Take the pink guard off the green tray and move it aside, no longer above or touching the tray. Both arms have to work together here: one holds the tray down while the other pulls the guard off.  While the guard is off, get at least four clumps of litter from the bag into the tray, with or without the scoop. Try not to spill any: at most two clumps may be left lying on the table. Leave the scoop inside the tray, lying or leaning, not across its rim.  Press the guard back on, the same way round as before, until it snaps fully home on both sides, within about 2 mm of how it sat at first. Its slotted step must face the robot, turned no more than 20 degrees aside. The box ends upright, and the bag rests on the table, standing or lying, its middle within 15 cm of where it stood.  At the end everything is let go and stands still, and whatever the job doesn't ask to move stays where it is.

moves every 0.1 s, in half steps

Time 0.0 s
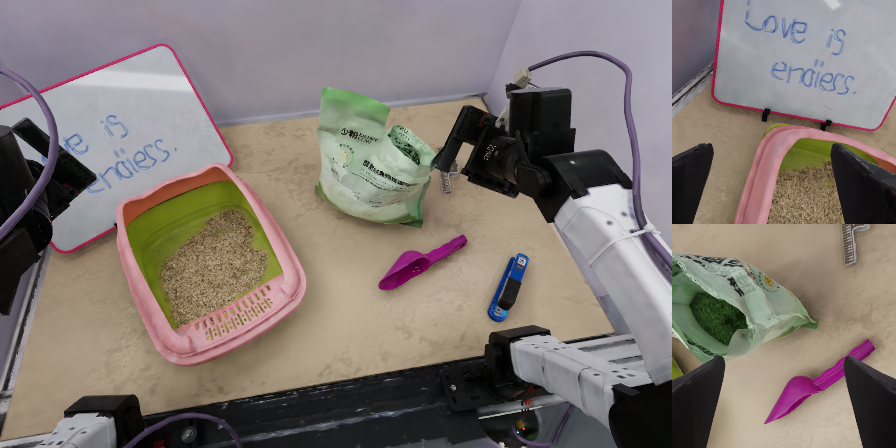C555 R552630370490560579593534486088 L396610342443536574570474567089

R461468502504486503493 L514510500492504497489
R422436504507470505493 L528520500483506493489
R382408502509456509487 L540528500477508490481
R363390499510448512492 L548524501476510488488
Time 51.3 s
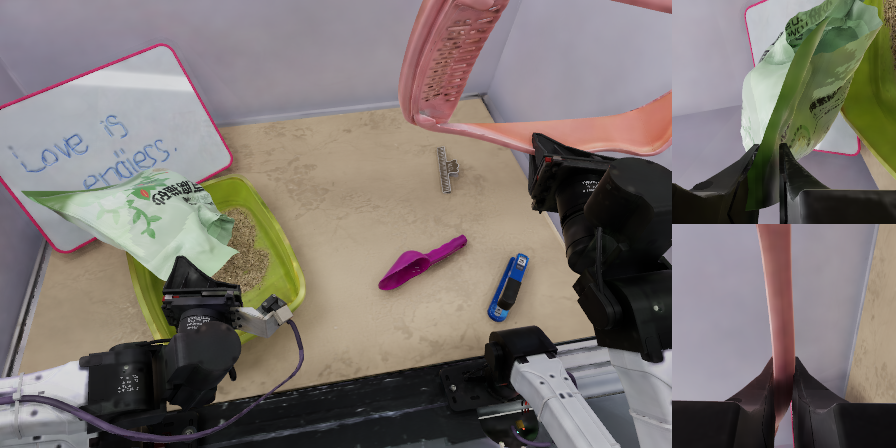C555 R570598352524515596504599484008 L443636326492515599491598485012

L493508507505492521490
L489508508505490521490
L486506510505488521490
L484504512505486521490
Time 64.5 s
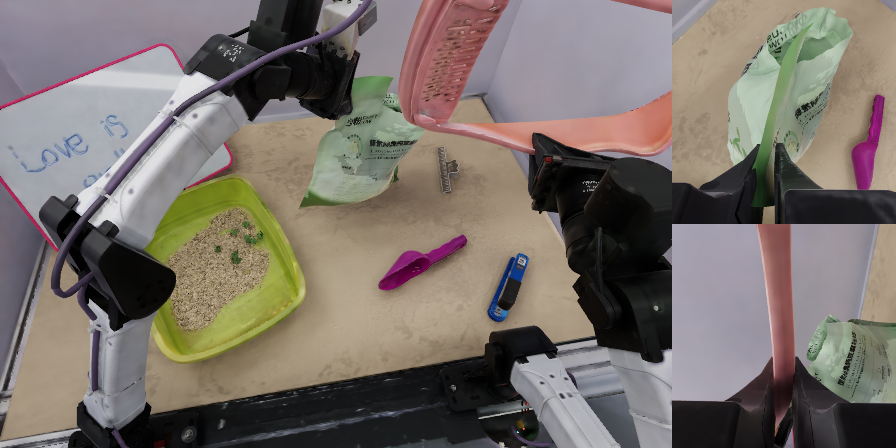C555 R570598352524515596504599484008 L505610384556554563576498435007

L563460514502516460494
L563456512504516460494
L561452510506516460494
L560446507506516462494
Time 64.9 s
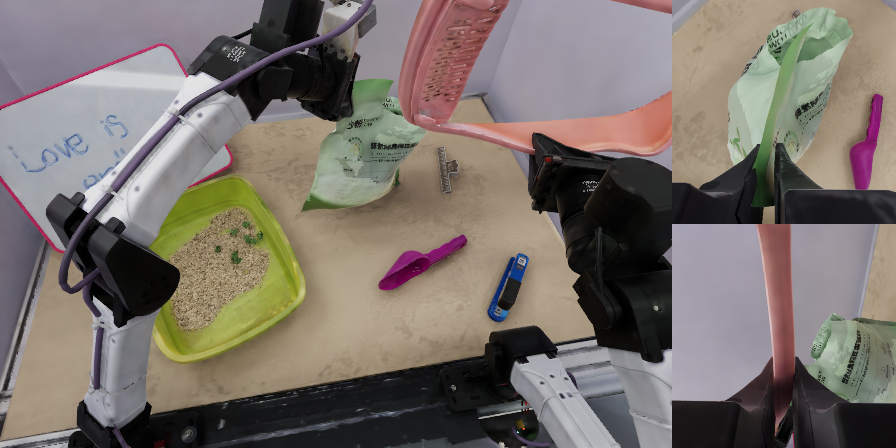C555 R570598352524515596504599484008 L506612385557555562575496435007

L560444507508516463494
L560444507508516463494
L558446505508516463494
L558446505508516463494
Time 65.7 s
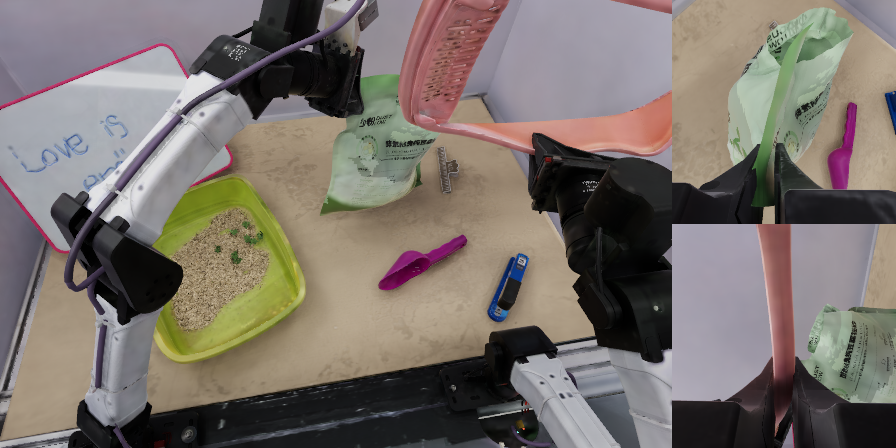C555 R570598352524515596504599484008 L511609385565550558572486432007

L524460512517506484494
L517468511514504488494
L509474507511502494494
L507478507509500495494
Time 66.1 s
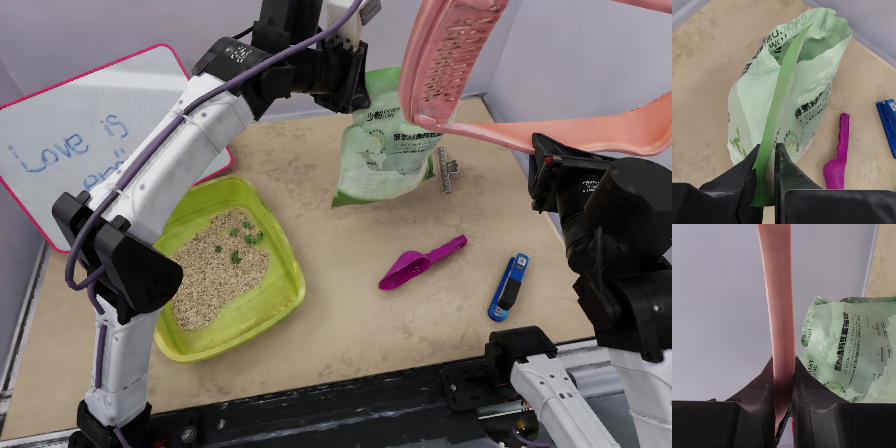C555 R570598352524515596504599484008 L513608385568546557570485430007

L505478507509500495494
L505478507509500495494
L503490505509500495494
L506502501509500495494
L504510499509500495494
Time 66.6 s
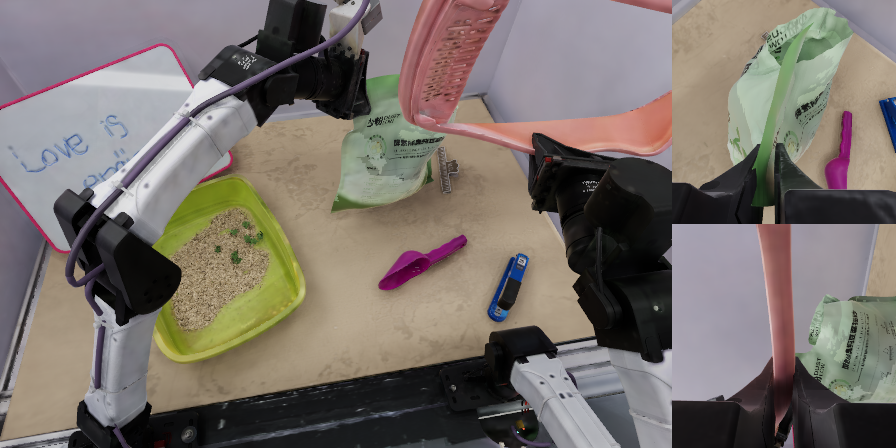C555 R570598352524515596504599484008 L513614386567548556570484430007

L499498494511500494494
L497472491518498491494
L500500500500500500494
L500500500
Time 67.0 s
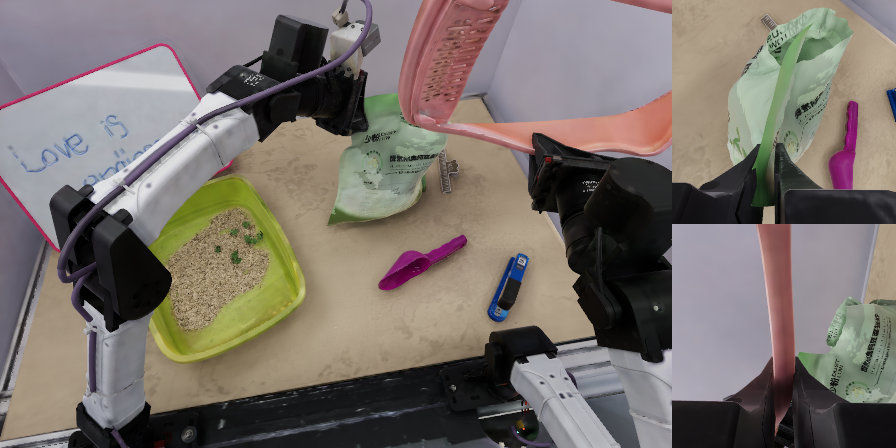C555 R570598352524515596504599484008 L513620385566550555570484431007

L502496502
L502496502
L503496505
L503496505
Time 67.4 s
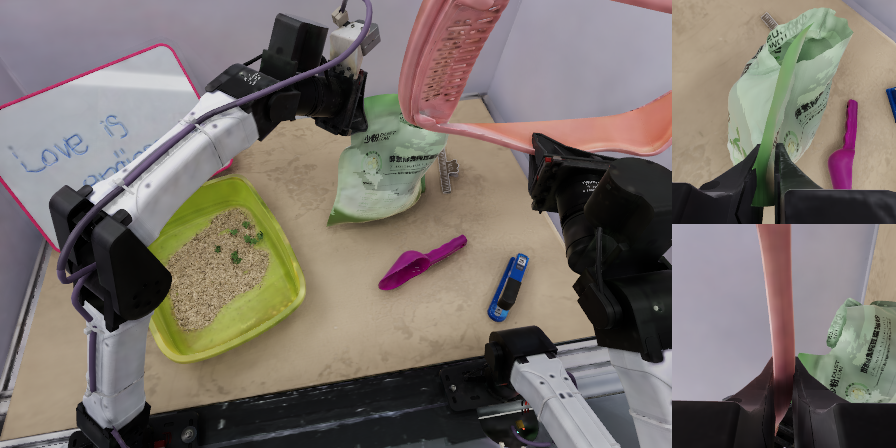C555 R570598352524515596504599484008 L512619385566551555570484431007

L504496501502500500494
L504498501506500499494
L504500499509500497494
L505500497511500496494
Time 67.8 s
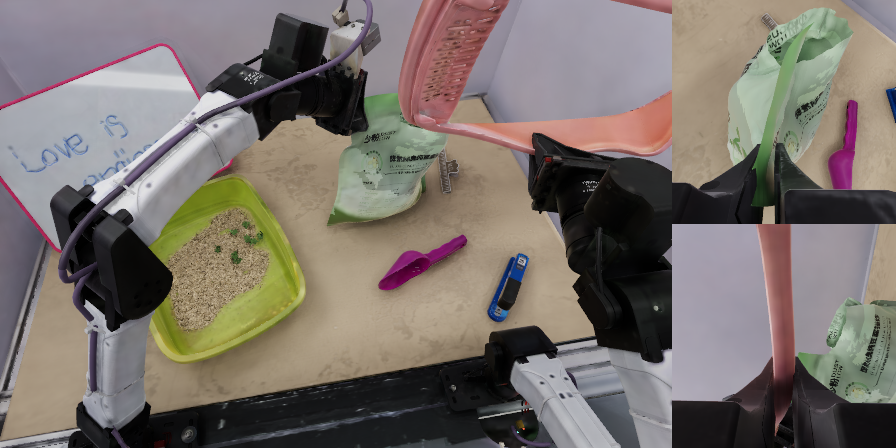C555 R570598352524515596504599484008 L513620385567550555570484431007

L503502494511500496494
L500500488509500497494
L498500488506500501494
L498502488
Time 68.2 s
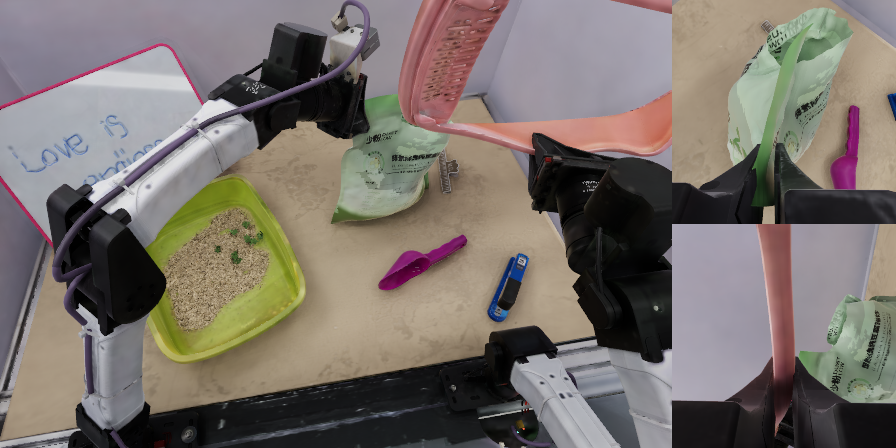C555 R570598352524515596504599484008 L513621386568547557570484430007

L498504488
L498508490
L496506487
L496506487
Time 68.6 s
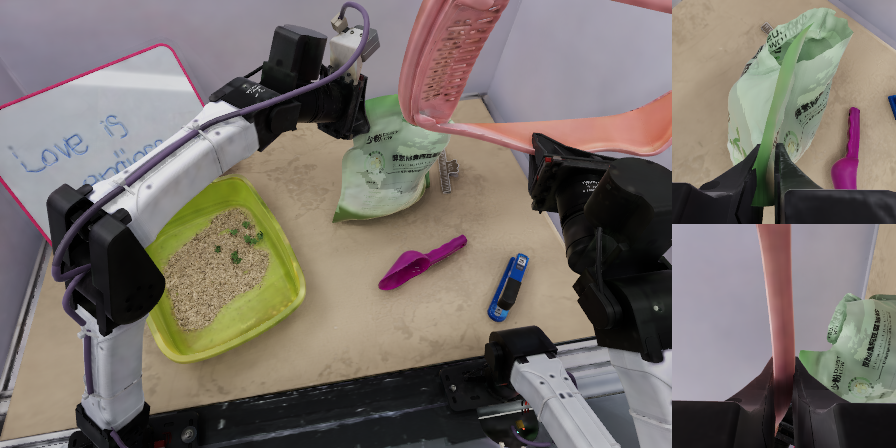C555 R570598352524515596504599484008 L514621386568546557569484430007

L496504487
L496504487
L496504487
L496504487
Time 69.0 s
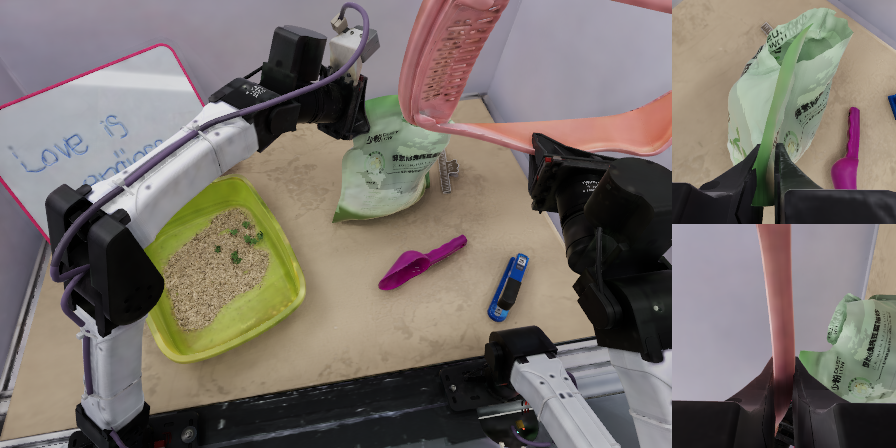C555 R570598352524515596504599484008 L514621385568546557569485430007

L496504489
L495504491
L495504495
L494504499
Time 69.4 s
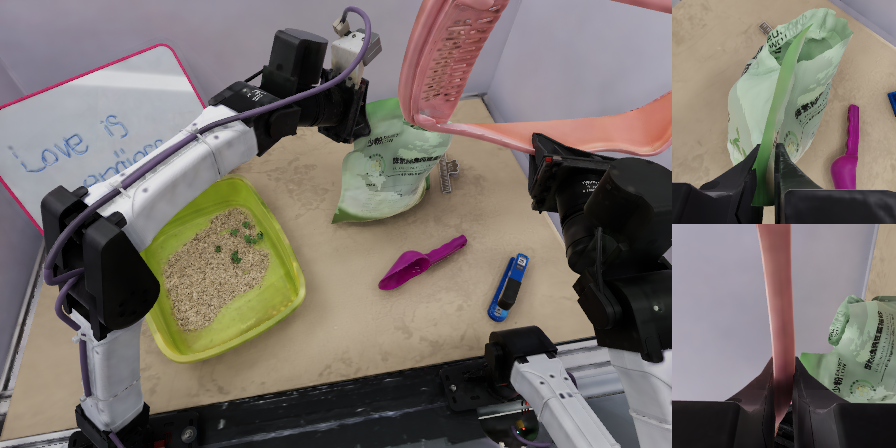C555 R570598352524515596504599484008 L514621384568546557569486429007

L494504501
L494504501
L494504501500498502540
L494504501500498502540
L494510499498498502538
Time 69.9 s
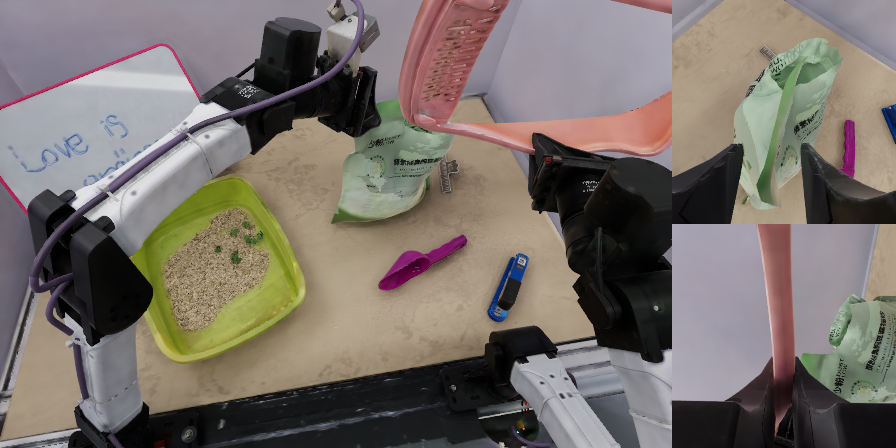C555 R570598352524515596504599484008 L514611384571536561568488428046

L492558497484498512506
L496606499473498518500
L496620501470498522500
L496614499470498522500
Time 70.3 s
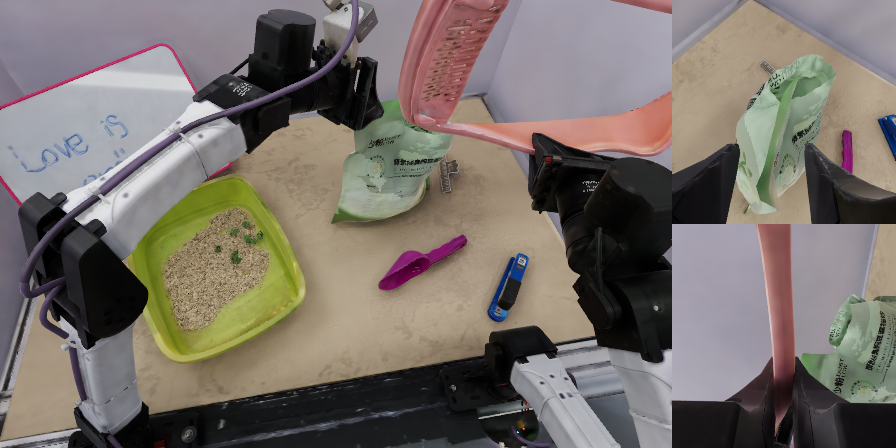C555 R570598352524515596504599484008 L514611385571535561568488428050

L493596495475498518500
L491562491482500513500
L491526491491500507500
L479488480
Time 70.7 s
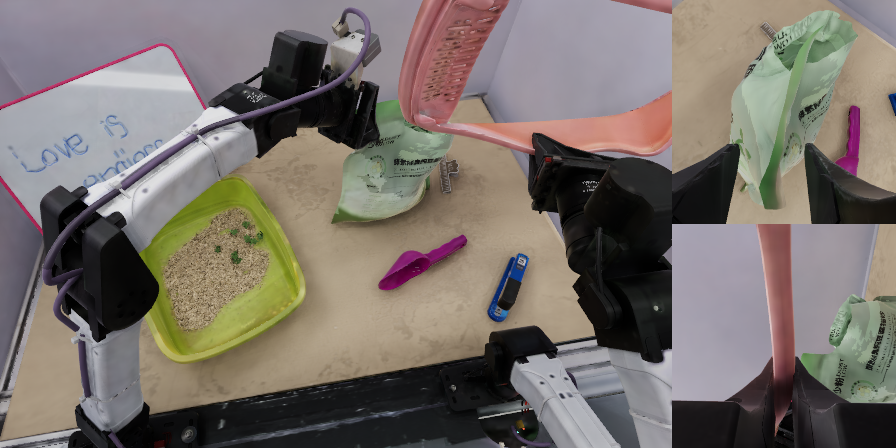C555 R570598352524515596504599484008 L514622384568546557569486429050

L466468472
L440448444500500500500
L419414421502502498500
L423438407500506502500
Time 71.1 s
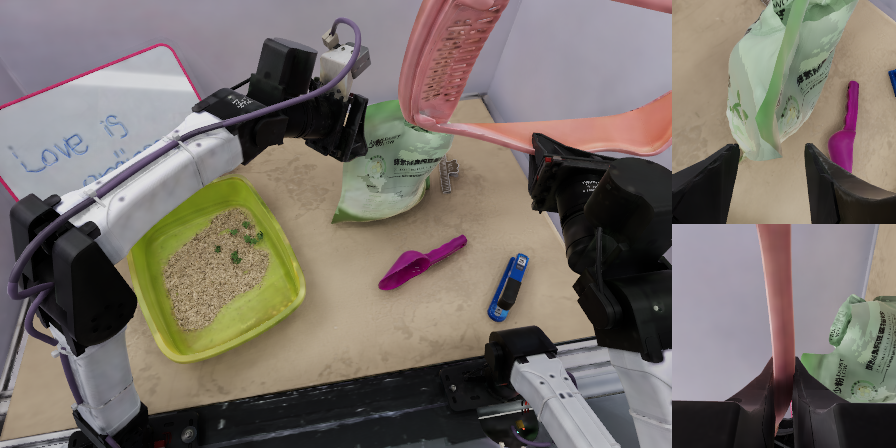C555 R570598352524515596504599484008 L506622376566551555571485431050

L440482402495510507500
L471552398485516516500
L493604400476522525500
L511618401476526527500
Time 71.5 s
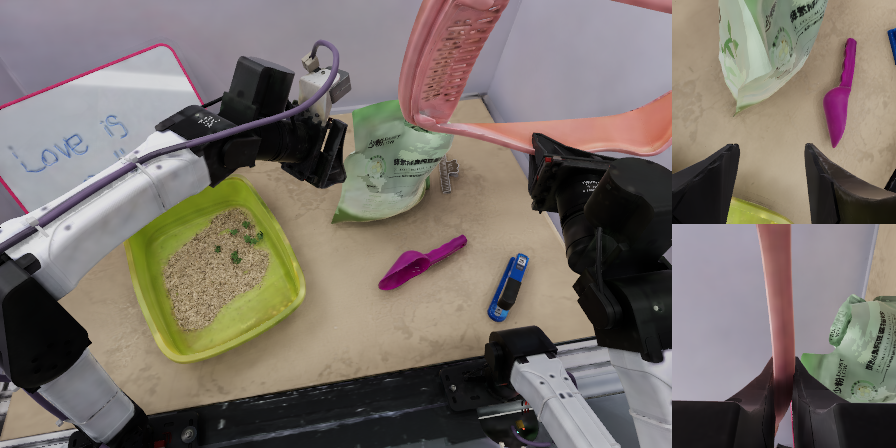C555 R570598352524515596504599484008 L499629362562561548570484430050

L522608396478530523500
L531596402485532520500
L539590407487532520500
L559586420491534519500
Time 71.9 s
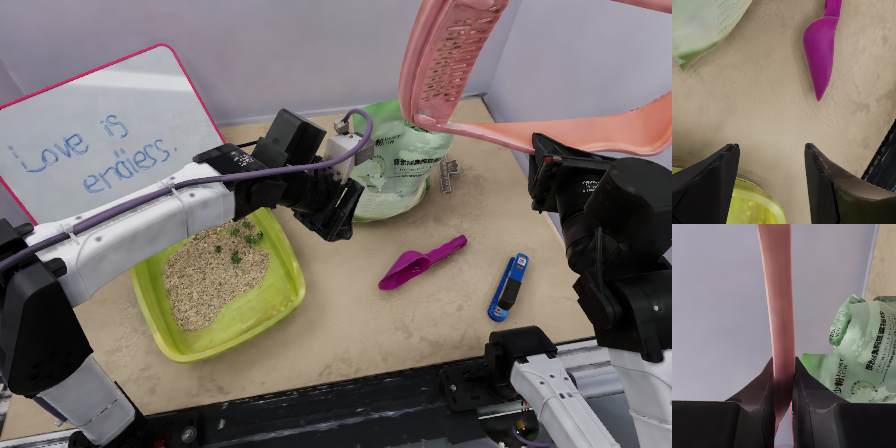C555 R570598352524515596504599484008 L504646347559574532562483424050

L576592431493534519500
L596596456500530516500
L611584479506528513500
L631546516518522501500
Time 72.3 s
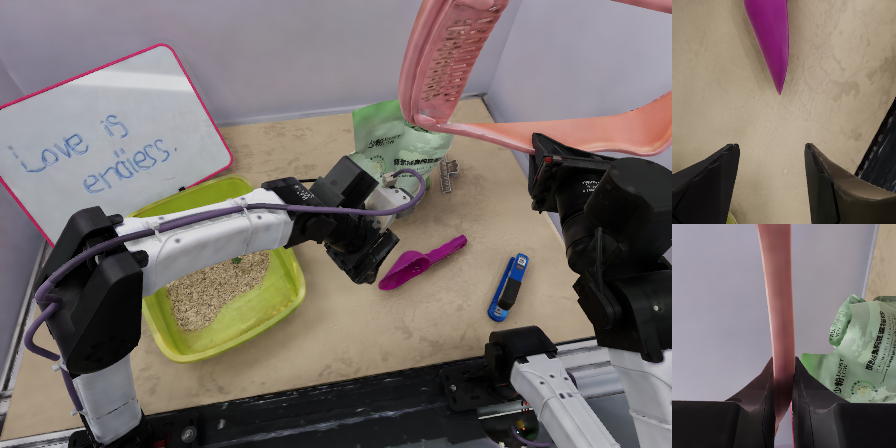C555 R570598352524515596504599484008 L516665337553583517553484416050

L650510548528516488500
L653482570536510479500
L647474582536504477500
L627468581534500477500
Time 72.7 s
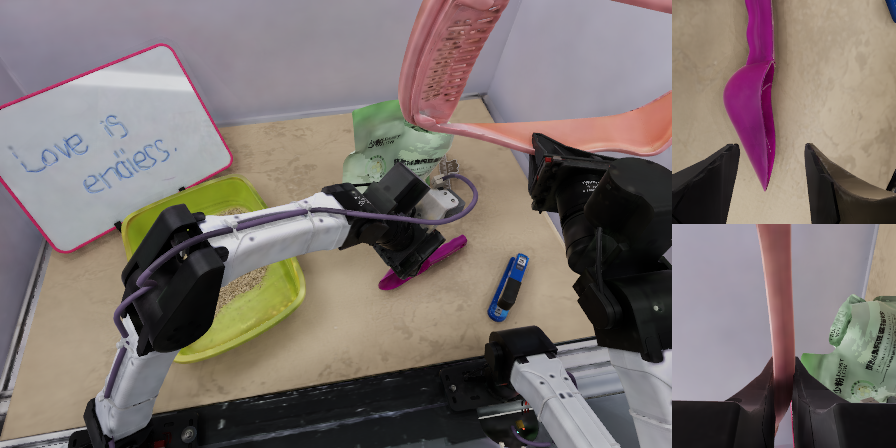C555 R570598352524515596504599484008 L537668345558578524549491413050

L609464578532498477500
L585460566527498480500
L572458558525498482500
L553460539521500485500
